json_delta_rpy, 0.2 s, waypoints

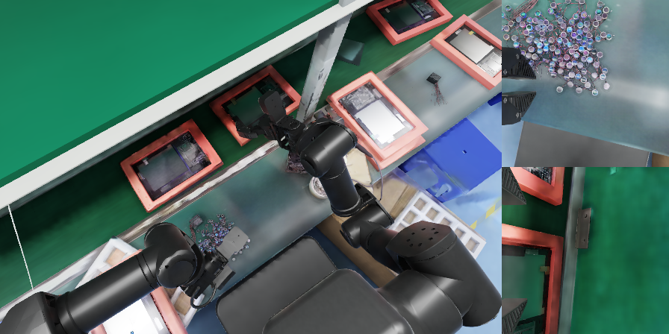R 589 -224 137, 80 13 -58, 16 -99 0, 108. L 230 106 62, 1 -1 -100, -97 -23 0, 16. Camera 207 20 924, 26 -18 -95, -56 -83 0

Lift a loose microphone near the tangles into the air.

{"left": {"position": {"x": 0.2, "y": -13.2, "z": -5.7}, "rotation": {"roll": 0.2, "pitch": 0.1, "yaw": 0.1}}}
